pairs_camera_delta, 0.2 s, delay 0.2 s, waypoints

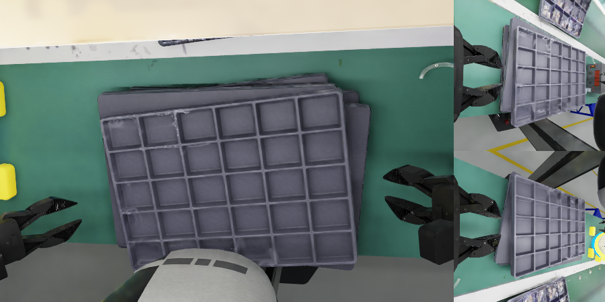R 287 66 836, -44 -15 89, -15 -96 -24, 34. L -316 129 982, 76 -28 59, 16 96 25, 34. Camera 989, -20 27 -94

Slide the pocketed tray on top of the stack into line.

R: position x=-12 y=-8 z=+50 rotation rx=+0.1 ry=-0.1 rz=+0.0 grip=-1 | L: position x=+33 y=-18 z=+36 rotation rx=+0.0 ry=+0.1 rz=-0.1 grip=-1
